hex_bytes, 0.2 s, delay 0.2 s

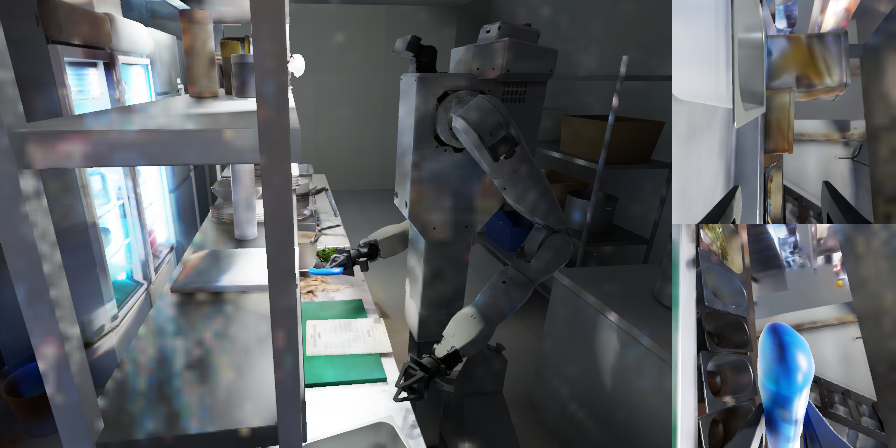R -26 636 1268, -69 4 -73, -18 -98 12, 20. L 160 762 828, -74 -1 -67, 1 -100 0, 43. Camera 856, 0 34 94, 100 0 0

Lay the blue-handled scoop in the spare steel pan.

8B77638BD7E483F787FFF6DB87579A8126D281288F
